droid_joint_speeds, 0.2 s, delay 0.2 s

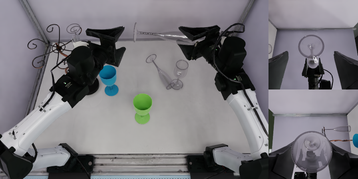R joints 10 65 67 -4 -18 90, 348 -156 432, 88 47 -2, -2 -1 -100, 53. L joints -38 68 69 -2 -16 -89, 330 65 435, 93 -37 -2, 1 -2 100, 90. Camera -184 2 958, 51 2 -86, 0 -100 -3

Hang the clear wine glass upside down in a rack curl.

[0.22, 0.02, 0.01, 0.01, -0.01, 0.00, 0.53, 0.00, 0.00, 0.00, 0.00, 0.00, 0.00, 0.00]
